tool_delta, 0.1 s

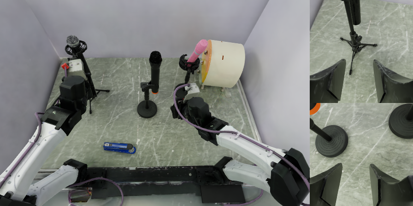R 120 714 416, -36 45 82, 93 18 31, 46. L -277 593 440, -22 34 91, 97 1 23, 45. Camera 855, 2 85 52, 100 -2 0

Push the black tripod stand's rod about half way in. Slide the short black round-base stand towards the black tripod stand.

R505468523501523495499 L513497520519513492499
